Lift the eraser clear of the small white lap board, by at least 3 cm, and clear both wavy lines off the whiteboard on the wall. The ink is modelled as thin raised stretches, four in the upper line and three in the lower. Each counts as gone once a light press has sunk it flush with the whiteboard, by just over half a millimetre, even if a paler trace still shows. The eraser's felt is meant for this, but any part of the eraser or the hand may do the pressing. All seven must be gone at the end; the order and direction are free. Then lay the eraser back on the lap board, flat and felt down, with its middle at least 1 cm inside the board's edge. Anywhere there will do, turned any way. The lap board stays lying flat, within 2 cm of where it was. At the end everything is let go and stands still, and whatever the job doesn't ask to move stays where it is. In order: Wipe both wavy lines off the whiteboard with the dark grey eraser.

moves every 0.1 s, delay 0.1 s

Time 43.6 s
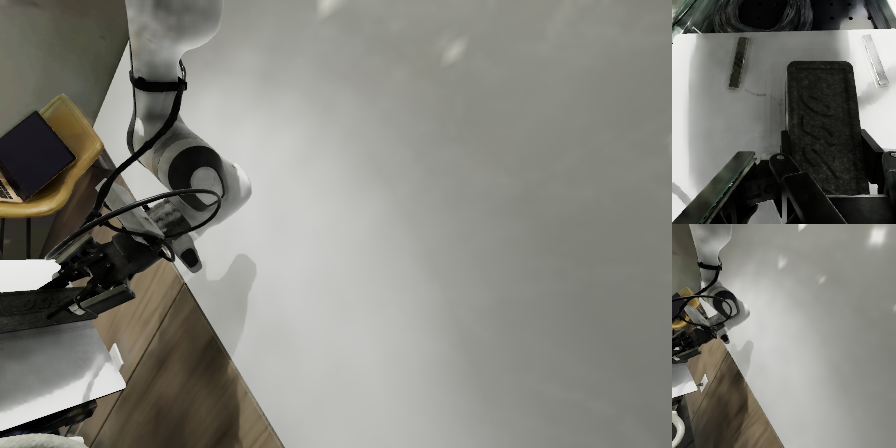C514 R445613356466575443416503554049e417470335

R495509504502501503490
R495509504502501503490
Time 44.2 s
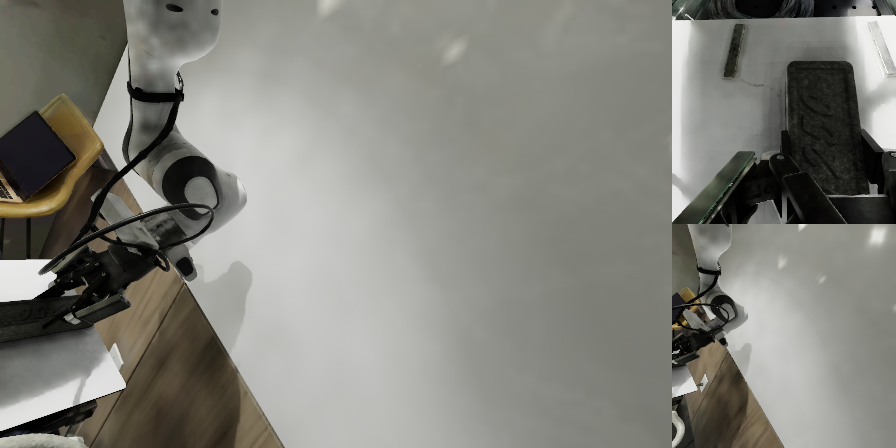C514 R445617356466575444416503554049e418472338

R495500505502501503490
R496499503
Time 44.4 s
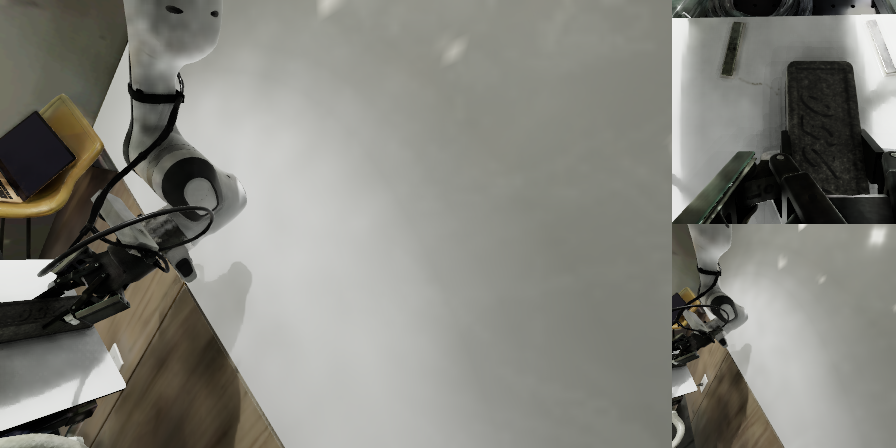C514 R444617356465575444416501555049e418472338

R498499502
hold
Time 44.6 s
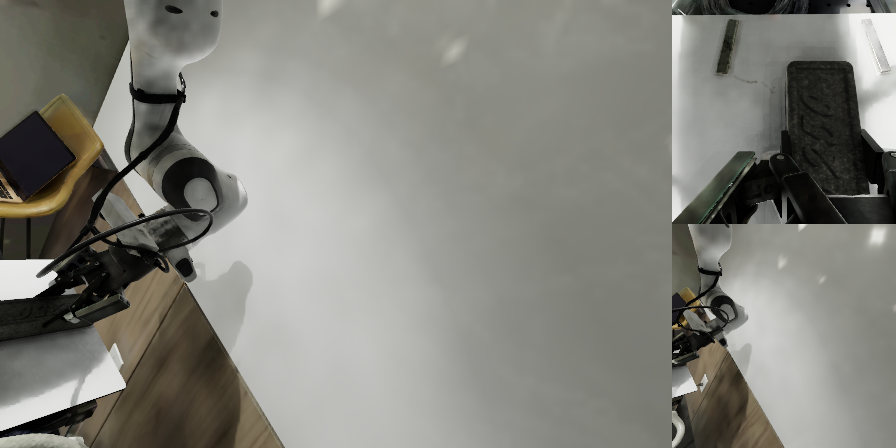C514 R444617357464575445416500555049e418472338

hold
hold
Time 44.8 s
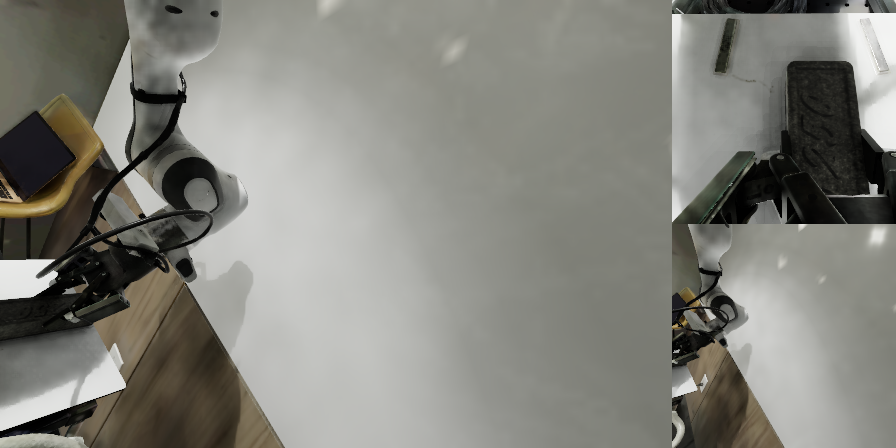C514 R444617357464576446416499555049e418472338

hold
hold
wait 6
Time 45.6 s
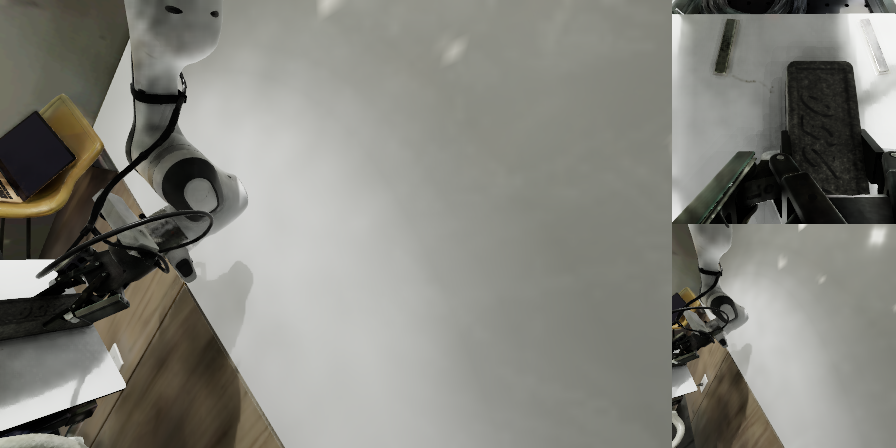C514 R444617357463575445416499555049e418472338

hold
hold
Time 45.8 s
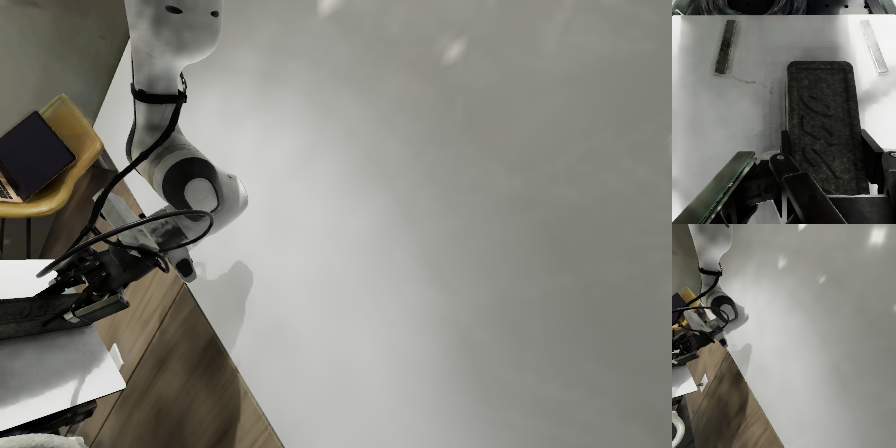C514 R444617357463575445416499555049e418472338

R500500499499500500540
R500500499499500500540
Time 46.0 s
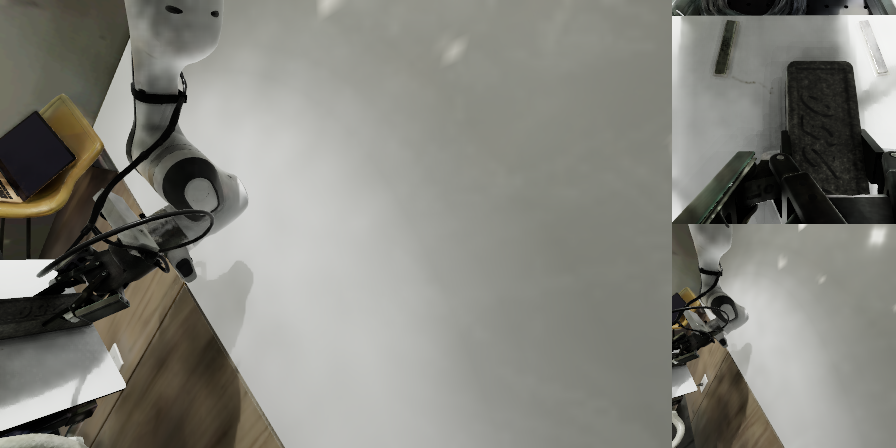C514 R444617357463575445417499555049e418472338

R500500500500500500540
R500500500500500499532
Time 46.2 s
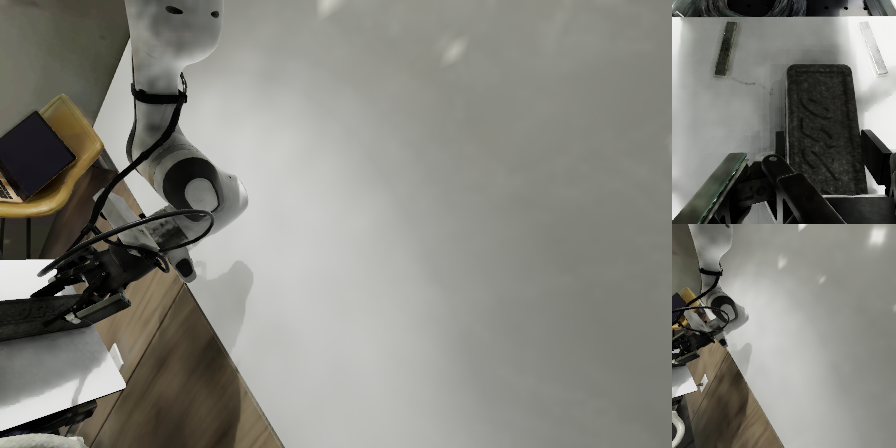C514 R443617357463575445417499555061e418472338

R500500500500500499523
R500500500500500499514
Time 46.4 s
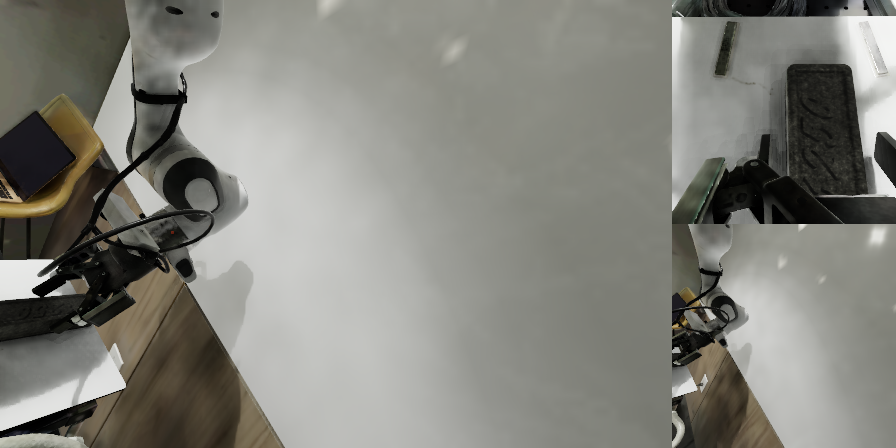C514 R443617357463575445417499555080e418472338

hold
hold
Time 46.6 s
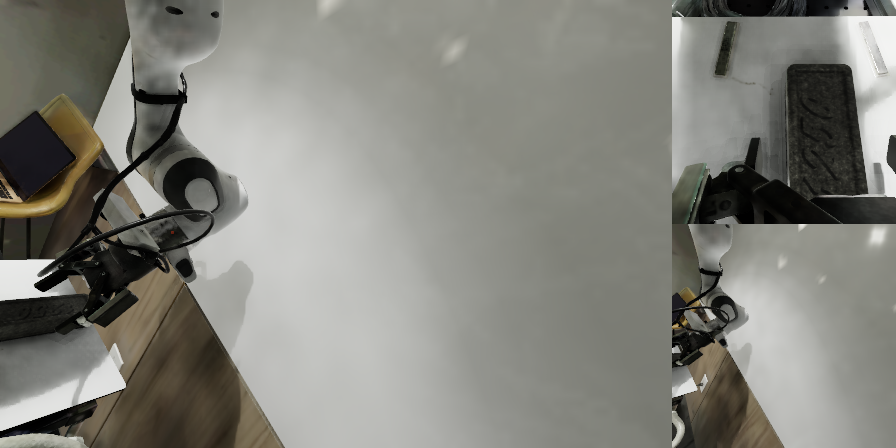C514 R443617357463575445417499555089e418472338

hold
hold
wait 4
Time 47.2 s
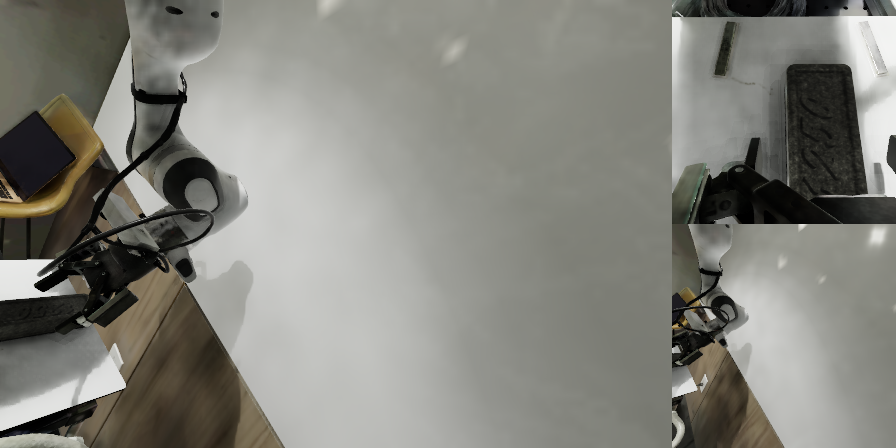C514 R443617357463575445417499555089e418472338

R504490504
R507480508
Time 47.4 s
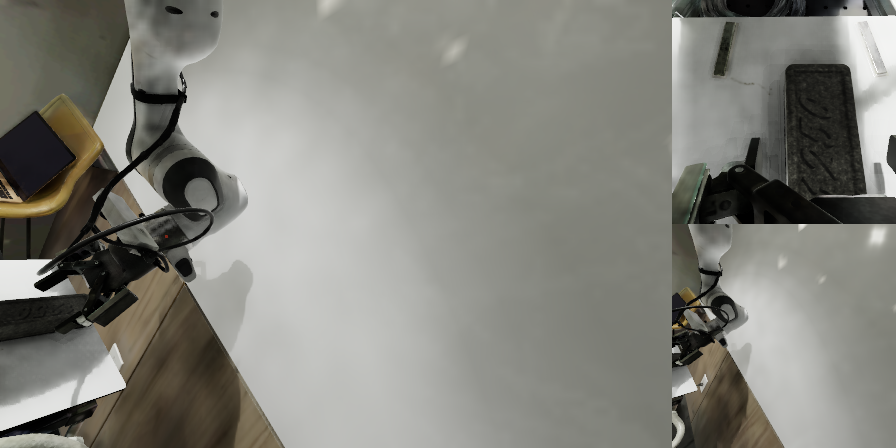C514 R443617357463575445417500555089e418472338

R511466514
R514454517
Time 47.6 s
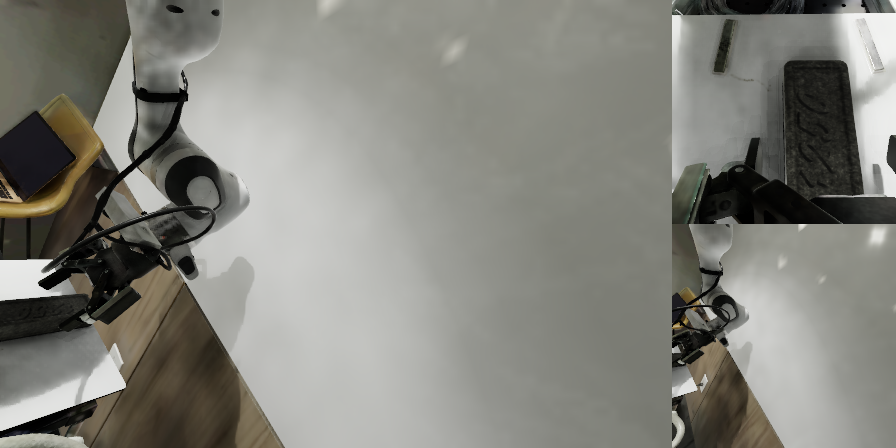C514 R444616359463575445417500555089e418472338

R516446519
R517443519
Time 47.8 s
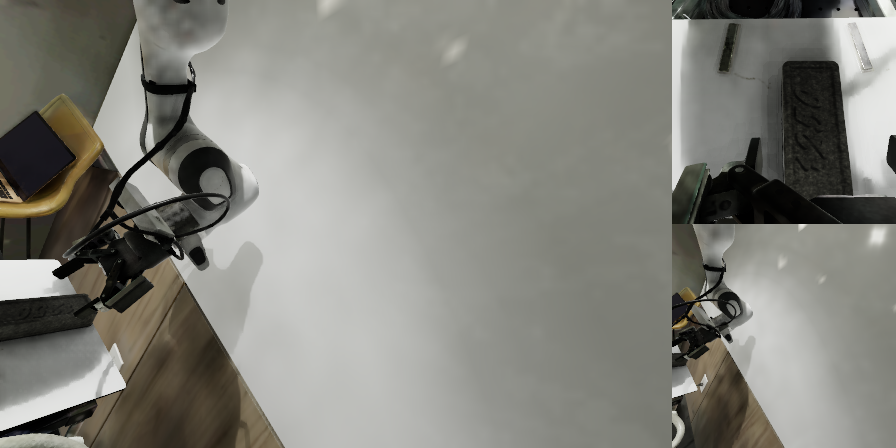C514 R446610362463576446417500555089e418470336

R512458512
R508474504
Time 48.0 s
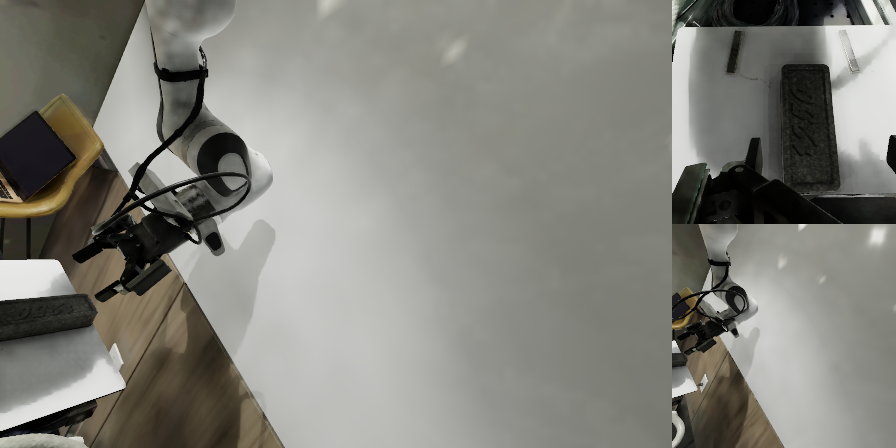C514 R448602366463576446417499555089e417469334

R504488498
R502495494
